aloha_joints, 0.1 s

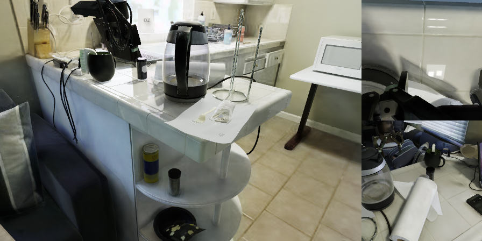R joints 8 1 15 -117 -7 128 32, 559 211 133, 19 -1 -98, 11 99 1, 87. Camera 44 -370 281, 74 51 -44, 58 -81 3
[0.138, 0.017, 0.253, -2.045, -0.123, 2.227, 0.560, 1.00]

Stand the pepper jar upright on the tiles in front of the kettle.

[0.209, 0.287, 0.258, -1.706, -0.280, 2.167, 0.766, 1.00]
